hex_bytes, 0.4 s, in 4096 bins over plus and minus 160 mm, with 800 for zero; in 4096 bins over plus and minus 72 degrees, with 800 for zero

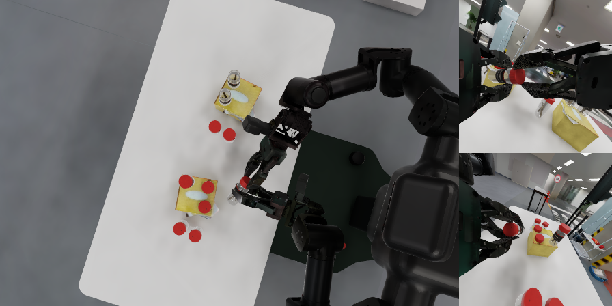R 59 1223 -8, -51 54 -67, -11 73 67, 42. L 24 1248 -31, -92 19 36, 34 84 42, 38. Camera 1372, 0 100 7, 100 0 0

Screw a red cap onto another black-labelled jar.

7F57F87FD8008048099E28117FB8037FF8057F9BF8
